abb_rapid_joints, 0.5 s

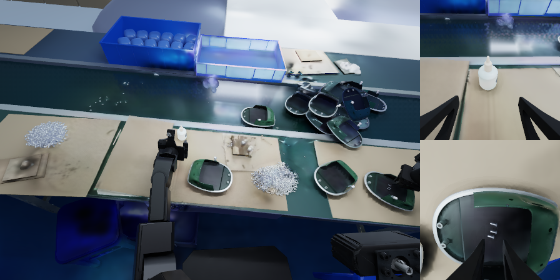R joints -38 77 62 -75 -100 -29 53, 345 -613 79, 12 -9 -99, -58 -81 1, 21. L joints 16 -20 -1 82 22 -11 -32, 560 297 99, 90 -16 -41, -17 -99 0, 74. Camera 91 206 775, 57 -6 -82, -5 -100 5
T_ROB_R: MoveAbsJ [-37.5,77.1,61.6,-75.2,-99.8,-28.7,52.7], vmax, fine, tool0;
T_ROB_R: g_MoveTo 20.8;
T_ROB_L: MoveAbsJ [16.0,-20.4,-1.3,82.1,22.0,-11.4,-32.5], vmax, fine, tool0;
T_ROB_L: g_MoveTo 73.9;

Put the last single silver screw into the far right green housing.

T_ROB_R: MoveAbsJ [-41.2,81.0,60.1,-79.8,-98.7,-30.1,57.2], vmax, fine, tool0;
T_ROB_R: g_MoveTo 22.1;
T_ROB_L: g_MoveTo 74.5;
